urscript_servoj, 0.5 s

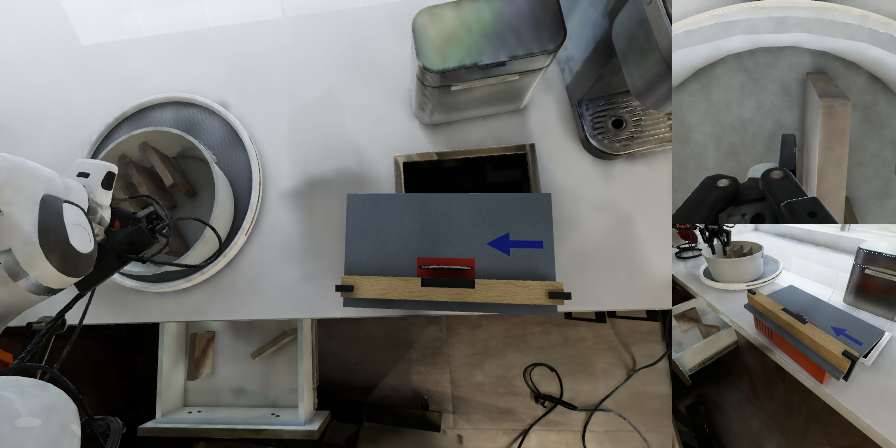R joints 23 16 8 -102 -3 114 -7, 530 309 145, -6 -4 -100, -62 78 1, 53. Camera 456 -173 881, 17 17 -97, 9 -98 -16
servoj([0.3980, 0.2856, 0.1449, -1.7744, -0.0569, 1.9884, -0.1145])
rq_move(100)

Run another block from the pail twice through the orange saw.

servoj([0.3960, 0.2997, 0.1417, -1.8398, -0.0694, 2.0900, -0.1176])
rq_move(102)
